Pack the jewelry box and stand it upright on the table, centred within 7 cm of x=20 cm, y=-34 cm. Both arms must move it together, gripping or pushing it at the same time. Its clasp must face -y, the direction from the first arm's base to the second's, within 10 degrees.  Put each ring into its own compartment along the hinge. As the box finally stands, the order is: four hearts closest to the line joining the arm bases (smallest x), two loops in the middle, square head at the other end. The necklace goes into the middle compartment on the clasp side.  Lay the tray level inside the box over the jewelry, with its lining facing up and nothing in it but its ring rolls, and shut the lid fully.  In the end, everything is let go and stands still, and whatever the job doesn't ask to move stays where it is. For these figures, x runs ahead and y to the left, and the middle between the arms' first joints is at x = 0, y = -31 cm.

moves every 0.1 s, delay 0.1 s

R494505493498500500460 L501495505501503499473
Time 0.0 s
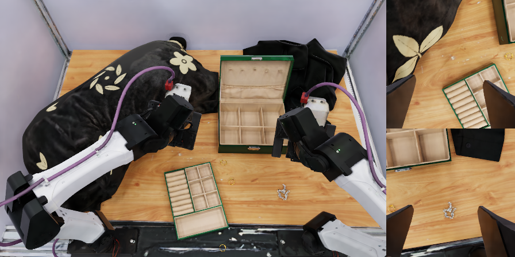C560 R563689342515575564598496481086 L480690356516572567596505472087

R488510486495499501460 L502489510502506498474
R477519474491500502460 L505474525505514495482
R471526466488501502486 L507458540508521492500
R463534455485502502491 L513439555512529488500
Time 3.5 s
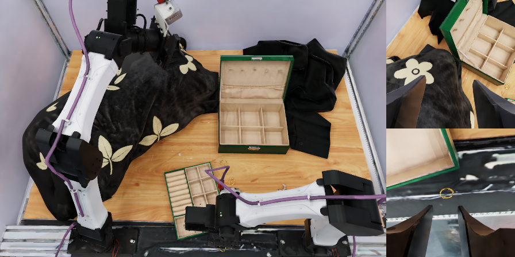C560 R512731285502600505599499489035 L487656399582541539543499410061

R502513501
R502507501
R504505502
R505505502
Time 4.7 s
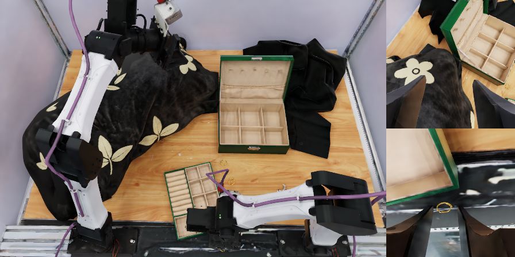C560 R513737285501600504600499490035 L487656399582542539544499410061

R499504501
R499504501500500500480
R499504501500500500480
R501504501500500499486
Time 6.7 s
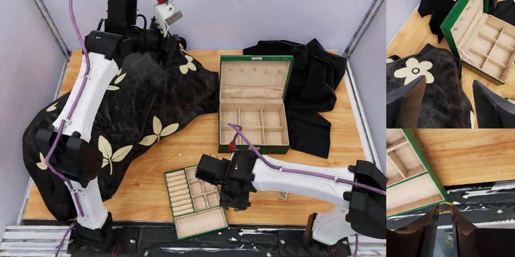C560 R521718312504599516599498486019 L487656399582542539544499410061

R522481585522491500500
R520481587523491501500
R519481588523491500500
R517482589524491500500
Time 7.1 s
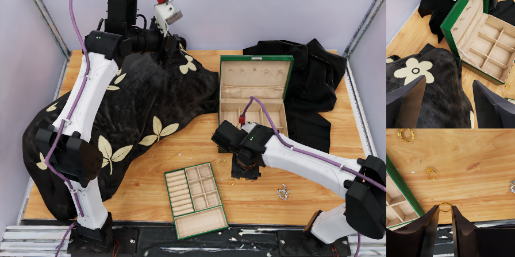C560 R530717335505595530599498488019 L487656399582542539544499410061

R516483591524492499500
R515483593524492499500
R514480596525493499500
R511477590524493500500
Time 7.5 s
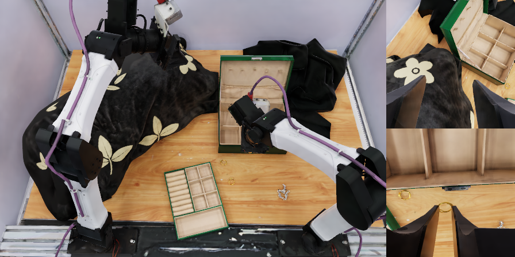C560 R538719358505590543600498492019 L487656399582542539544499410061

R509475583524494500500
R505474568521495500500
R502474557519495501500
R497474541515496502500
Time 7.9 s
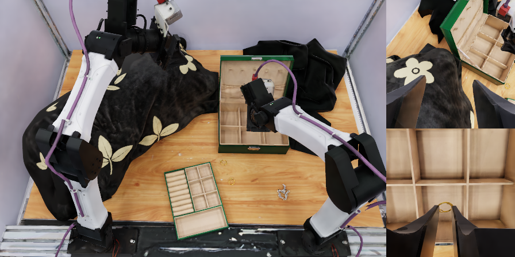C560 R543719378505584555600497495019 L487656399582542539544499410061

R494474529512497502500
R492475521510498503500
R492476517509498503500
R492477515508499503500
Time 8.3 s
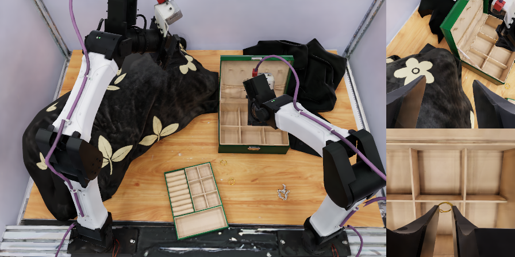C560 R544719383504581559600497497019 L487656399582542539544499410061

R493478514508499503500
R493480513507499503500
R495485509505500502500
R497490504503500501500
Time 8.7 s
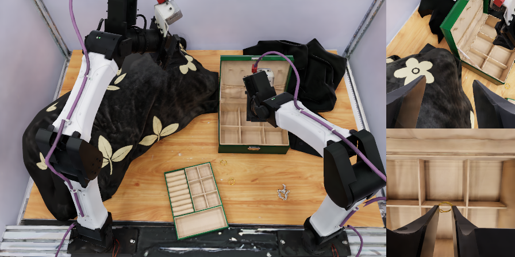C560 R542715386503578563600499497019 L487656399582542539544499410061

R499494501
R500497499
R501498498
R501498498
R501498498
R501498498
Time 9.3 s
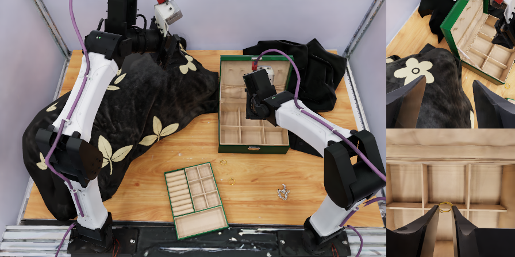C560 R542714387502577564600500498019 L487656399582542539544499410061

R501500498
R501501499
R502503499
R502503499
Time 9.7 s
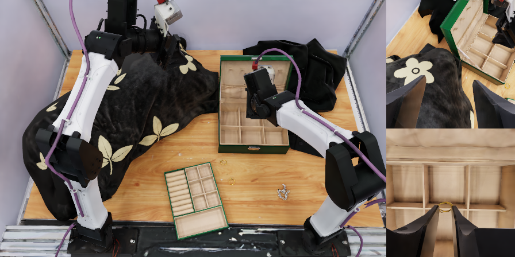C560 R542712387502576565600500497019 L487656399582542539544499410061

R501503499
R501509500
R501515502
R501527506
R501539510
R500549514
R501555515
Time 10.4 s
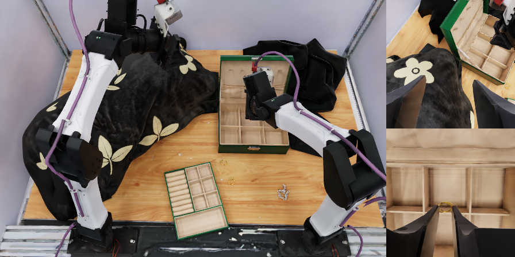C560 R541717388501576565600500497019 L487656399582542539544499410061

R501546514
R501536513
R500525511
R500522509
